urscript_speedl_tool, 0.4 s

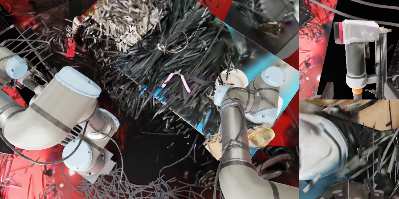R 440 1106 353, 0 100 0, -95 -1 -32, 26. L -579 1057 445, 0 100 0, 59 0 81, 75. Camera 1697, 0 95 31, 100 0 0

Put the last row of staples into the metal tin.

speedl(in_tool([0.307, 0.094, 0.069, -0.01, 0.00, 0.74]), a=5) # right
rq_move(178) # right
speedl(in_tool([0.000, 0.000, 0.000, 0.00, 0.00, 0.00]), a=5) # left
rq_move(36) # left
